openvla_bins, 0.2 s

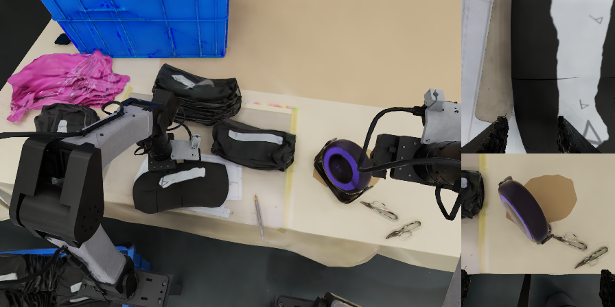R 298 15 499, 8 1 100, 98 16 -8, 94. L -174 35 793, -1 46 89, 13 88 -45, 37. Camera 752, 0 -44 -90

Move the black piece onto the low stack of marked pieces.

128 128 128 128 128 128 255 128 130 132 128 128 128 103
